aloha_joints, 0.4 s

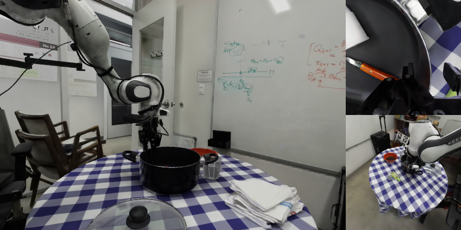R joints 15 37 -2 -101 0 138 -5, 641 148 92, -2 -1 -100, -32 95 0, 42. Camera 360 -541 338, 50 86 -10, 87 -50 3
[0.256, 0.653, -0.029, -1.765, 0.007, 2.409, -0.087, 0.50]

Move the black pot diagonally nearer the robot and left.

[0.253, 0.655, -0.027, -1.769, 0.009, 2.436, -0.089, 0.02]
